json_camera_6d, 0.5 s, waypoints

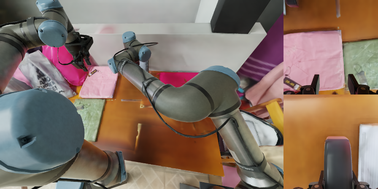R -41 -140 912, 8 55 83, 16 -83 53, 37. L -312 -159 696, 8 55 83, -16 83 -53, 47. Camera 760, -8 -55 -83
{"right": {"position": [-0.041, -0.140, 0.912], "rotation": [-0.984, -0.090, 0.156, 0.160, -0.831, 0.533], "gripper": 0.037}, "left": {"position": [-0.312, -0.159, 0.696], "rotation": [0.984, 0.085, -0.155, -0.155, 0.833, -0.531], "gripper": 0.047}}

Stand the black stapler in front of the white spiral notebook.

{"right": {"position": [-0.034, -0.146, 0.951], "rotation": [-0.984, -0.091, 0.155, 0.161, -0.832, 0.532], "gripper": 0.000}, "left": {"position": [-0.312, -0.159, 0.696], "rotation": [0.984, 0.085, -0.155, -0.155, 0.833, -0.531], "gripper": 0.048}}
